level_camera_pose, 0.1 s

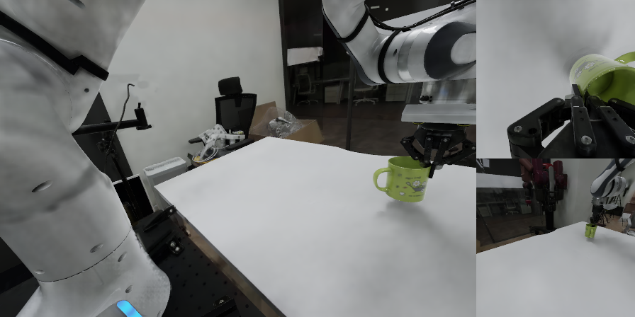R 434 283 426, -2 100 -1, -69 0 73, 6. Camera 399, -6 38 92, 99 15 0
R609571356498600499431500573006

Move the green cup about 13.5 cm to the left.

R599570363499600500431500573000
